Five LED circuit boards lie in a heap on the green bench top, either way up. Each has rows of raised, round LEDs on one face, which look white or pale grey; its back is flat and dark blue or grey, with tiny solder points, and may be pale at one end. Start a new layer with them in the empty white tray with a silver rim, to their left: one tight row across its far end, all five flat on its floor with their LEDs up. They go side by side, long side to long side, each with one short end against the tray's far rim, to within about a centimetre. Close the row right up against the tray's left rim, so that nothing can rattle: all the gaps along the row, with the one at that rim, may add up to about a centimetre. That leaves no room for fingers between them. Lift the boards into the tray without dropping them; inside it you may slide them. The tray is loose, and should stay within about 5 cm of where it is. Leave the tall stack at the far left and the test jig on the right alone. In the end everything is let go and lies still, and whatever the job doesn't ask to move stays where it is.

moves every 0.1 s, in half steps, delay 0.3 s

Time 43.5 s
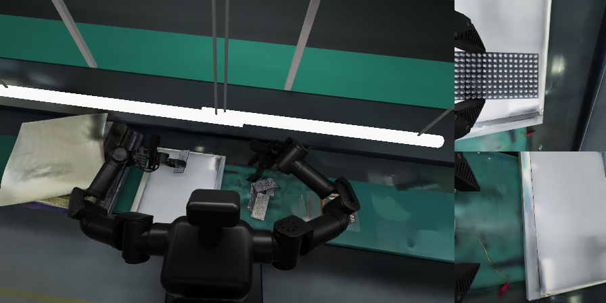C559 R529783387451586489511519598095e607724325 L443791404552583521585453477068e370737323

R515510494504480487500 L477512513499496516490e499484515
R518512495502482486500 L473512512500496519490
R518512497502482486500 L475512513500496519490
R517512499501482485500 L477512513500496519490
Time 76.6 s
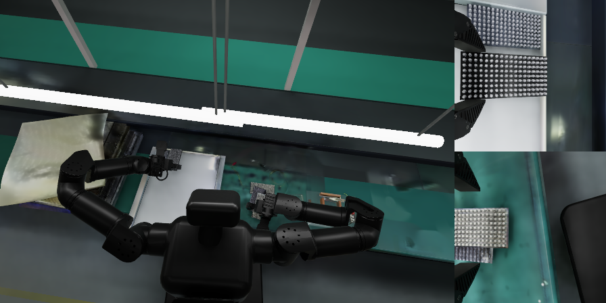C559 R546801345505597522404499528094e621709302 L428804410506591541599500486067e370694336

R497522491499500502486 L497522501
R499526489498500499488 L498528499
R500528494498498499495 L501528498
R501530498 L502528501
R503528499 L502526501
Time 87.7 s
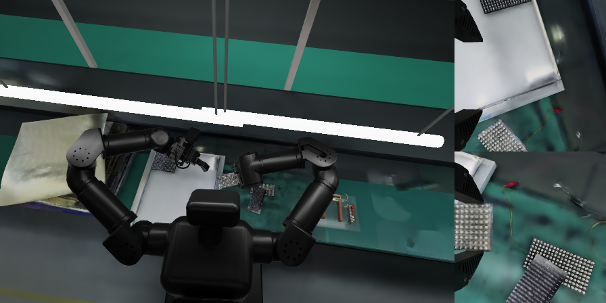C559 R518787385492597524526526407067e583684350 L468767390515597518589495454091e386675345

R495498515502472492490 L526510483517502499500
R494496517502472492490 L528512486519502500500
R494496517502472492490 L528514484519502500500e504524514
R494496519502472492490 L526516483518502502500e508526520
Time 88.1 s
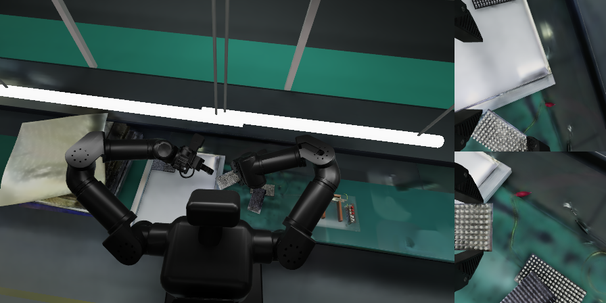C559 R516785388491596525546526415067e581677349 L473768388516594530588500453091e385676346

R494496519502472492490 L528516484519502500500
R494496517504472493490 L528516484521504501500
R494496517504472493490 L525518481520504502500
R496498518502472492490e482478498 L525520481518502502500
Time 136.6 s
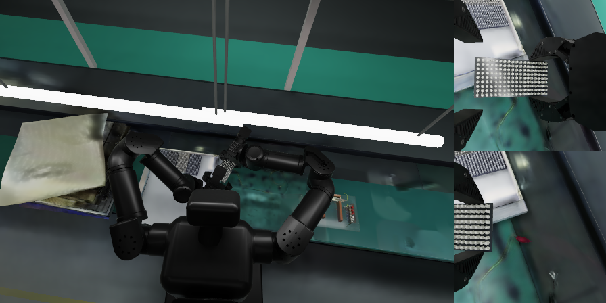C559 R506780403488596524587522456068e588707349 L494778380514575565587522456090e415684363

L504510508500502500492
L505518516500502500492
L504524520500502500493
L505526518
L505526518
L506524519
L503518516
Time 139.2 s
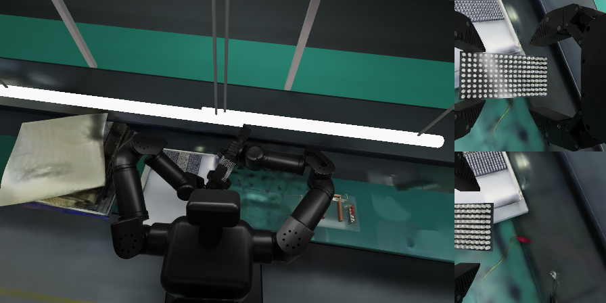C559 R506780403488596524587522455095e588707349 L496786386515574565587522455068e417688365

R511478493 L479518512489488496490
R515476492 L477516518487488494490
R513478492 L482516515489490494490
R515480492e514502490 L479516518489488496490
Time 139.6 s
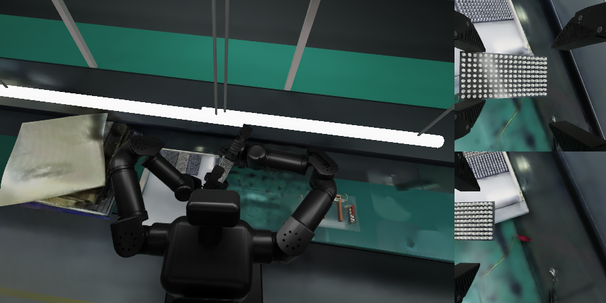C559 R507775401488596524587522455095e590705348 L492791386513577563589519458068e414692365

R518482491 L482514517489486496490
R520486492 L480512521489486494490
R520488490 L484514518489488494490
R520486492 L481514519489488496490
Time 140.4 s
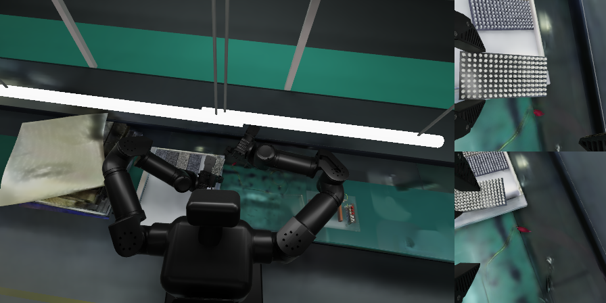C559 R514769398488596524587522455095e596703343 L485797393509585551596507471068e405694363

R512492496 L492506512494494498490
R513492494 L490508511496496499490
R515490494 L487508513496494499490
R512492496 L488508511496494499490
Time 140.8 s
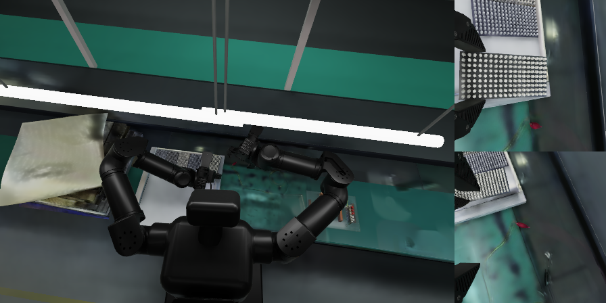C559 R518767397488596524587522455095e599702341 L482799396507588547597504478068e402696362

R512492496 L491508510
R510494495 L491506508496496499490
R509494497 L491508508496496499490
R508494496 L493504508496496499490
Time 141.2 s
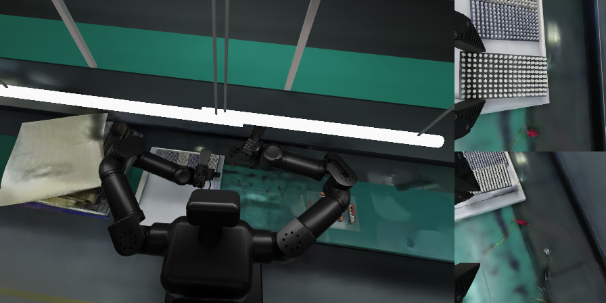C559 R520765396488596524587522455095e601702339 L480800399506589546598503481068e401696361

R508494496 L494504506
R508496496 L494502506
R508496496 L494504506498498499490
R505496497 L494504504
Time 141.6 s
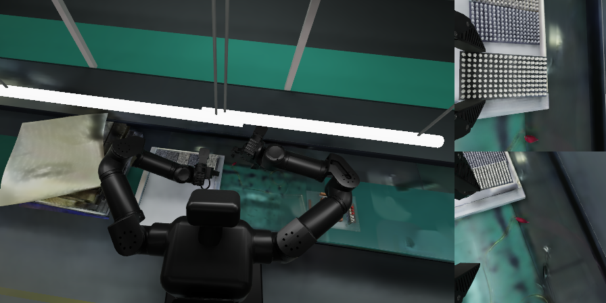C559 R522765395488596524587522455095e602702338 L479802400506590544599502483068e401697361

R505496497 L494504504498496499490
R505496497 L495504503
R505496497 L495502503
R505496497 L497502503498498499490
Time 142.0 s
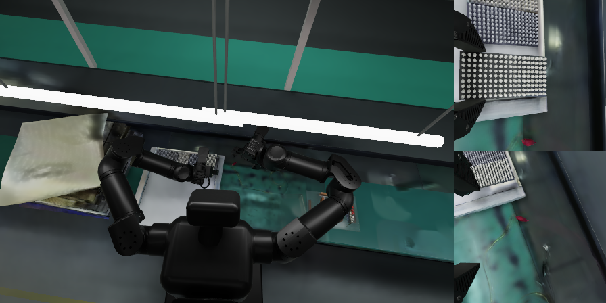C559 R523764395488596524587522455095e603701337 L478802401506590543599501484068e401697361

R505498497 L497502503
R504498499 L497502503498498499490
R503496499 L497502503
R503496497 L497502503499498497490
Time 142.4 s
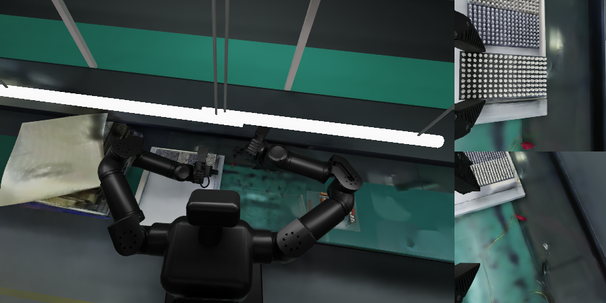C559 R524764395488596524587522455095e604701336 L477803402505590542599501486068e400697361

R505496497 L495502503e490508497
R505498497 L495504503498498499490
R505496497 L497502503
R503496497 L497502501
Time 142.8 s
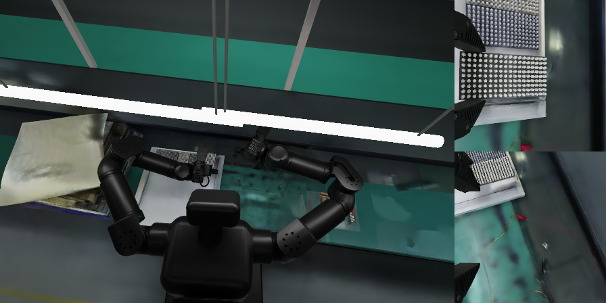C559 R524763394488596524587522455095e604701335 L477803403505591542599500487068e400697361

R503498499
hold
hold
hold
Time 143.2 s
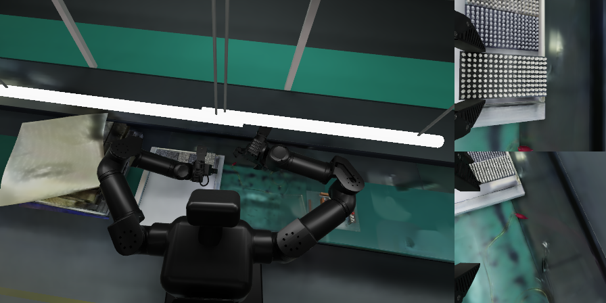C559 R525763394488596524587522455095e605701335 L476804403505591542599500487068e400698361

L498512499
L497524501
L497530501
L498532499
L500528500
L499522502
L501514504
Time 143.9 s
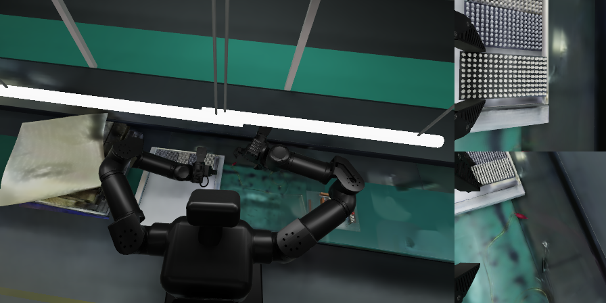C559 R525763394488596524587522455095e605701335 L476808404505591541599500487068e400700361

L501510504
L503508503
L503504503498500499514
L502502501498500499505
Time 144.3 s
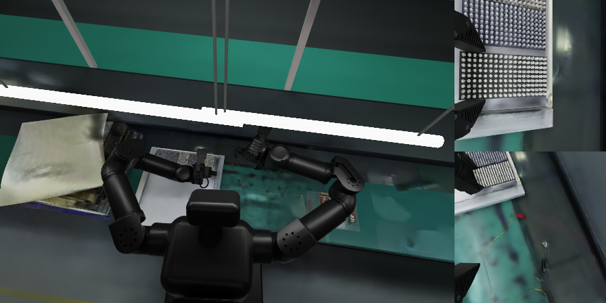C559 R525763394488596524587522455095e605701335 L475812404505591541599500488068e401703362

Le494508498
Le494508498
hold
hold
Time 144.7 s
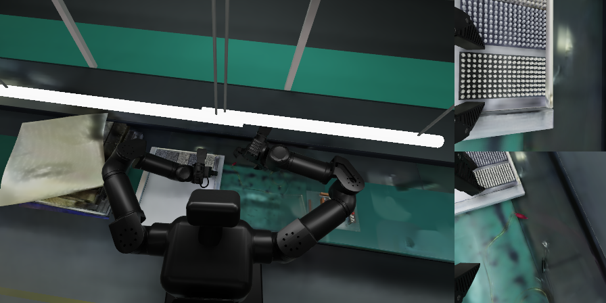C559 R525763394488596524587522455095e605701335 L476813404505591540599500488074e402703362

L499496504
L501492511
L502492520494498506500
L504494527485498514500
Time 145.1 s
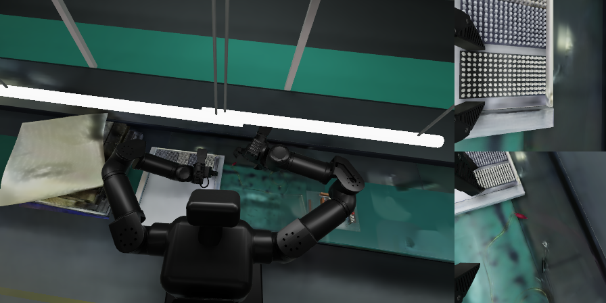C559 R525763394488596524587522455095e605701335 L476813404505591540599500487073e402704362

L508492534482496517500
L506492538481496519500
L505494535479496520500
L505494537479494520500
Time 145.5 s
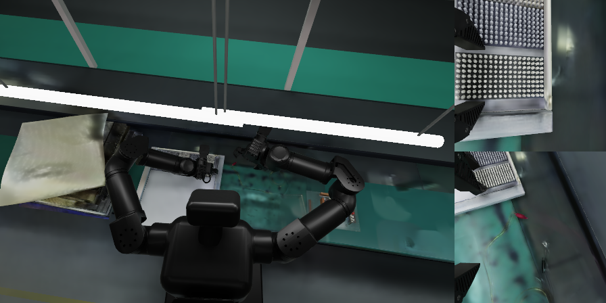C559 R525763394488596524587522455095e605701335 L476813407498595532599506489073e407701364

L503496535487496515500e546532509
L503500524493498508500e522542503
L491506508495498503500
L479502506
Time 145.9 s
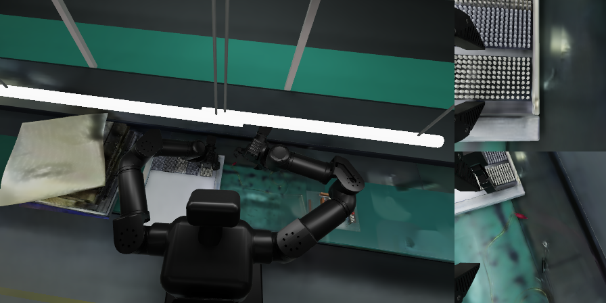C559 R525763394488596524587522455095e605701335 L476811413484597518598518490073e420700367

L482500503
L479500501e472520495
L477500501e468522494
L482504498
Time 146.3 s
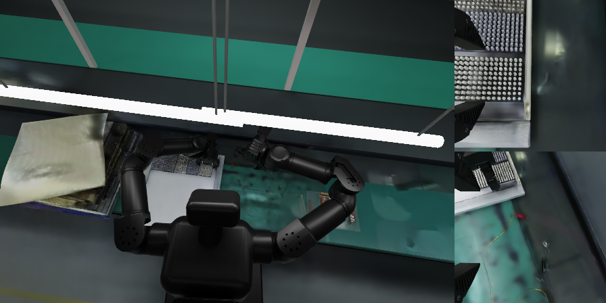C559 R525763394488596524587522455095e605701335 L474812415481597515597520490073e421705367

L492500498
L501498496
L501486496
L501476496
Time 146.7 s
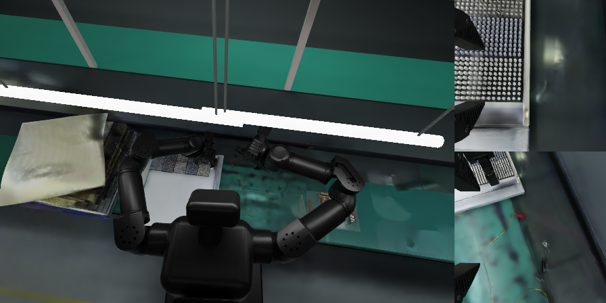C559 R525763394488596524587522455095e605701335 L472811416482597515598520490073e417707366

L503468499e484502497
L502468501e482504496
L505472497
L503472497
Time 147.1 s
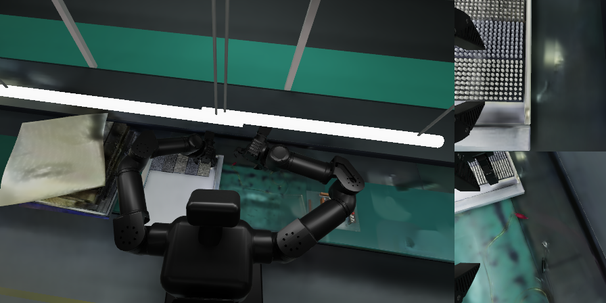C559 R525763394488596524587522455095e605701335 L472808416481597515597521490073e416706366

L500470500500500500518
L500468500500500500518
L500468500500500500515
L500468500501500498507
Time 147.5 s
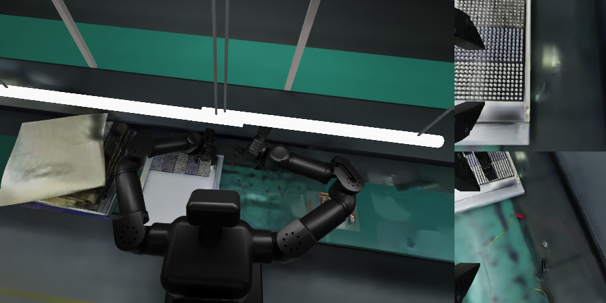C559 R525763394488596524587522455095e605701335 L472802415481597515597521490074e414705366

L500468500
L500468500
L502470501
L500482500
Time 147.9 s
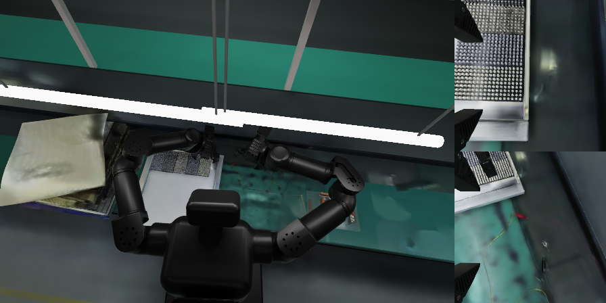C559 R525763394488596524587522455095e605701335 L472796415481597515597520491090e413702365

L500494500
hold
hold
hold
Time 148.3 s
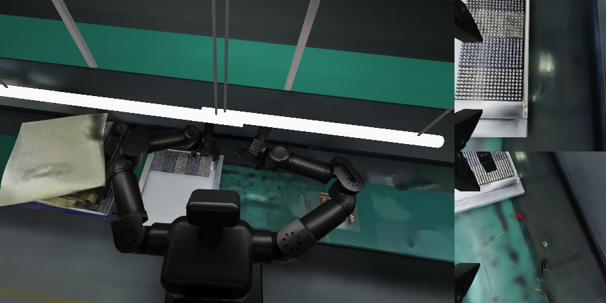C559 R525763394488596524587522455095e605701335 L472792416482597515598520491091e412700365

hold
hold
hold
hold
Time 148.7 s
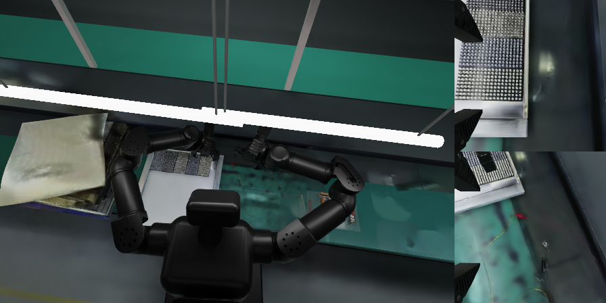C559 R525763394488596524587522455095e605701335 L473792416482597515598520490091e412700365

hold
hold
hold
hold
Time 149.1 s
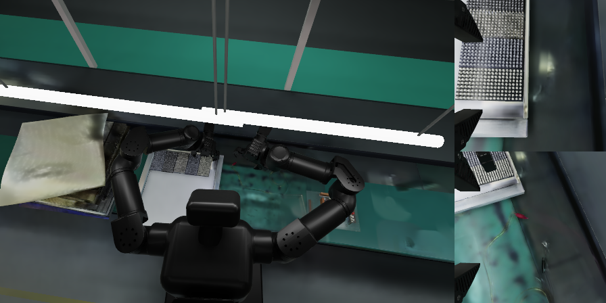C559 R525763394488596524587522455095e605701335 L472792416482597515598520490091e412700365

hold
hold
hold
hold
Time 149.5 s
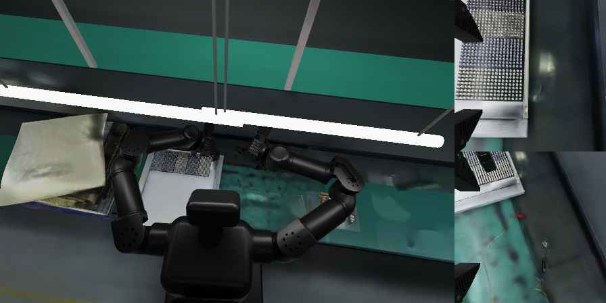C559 R525763394488596524587522455095e605701335 L472792416482597515598520490091e412700365

done
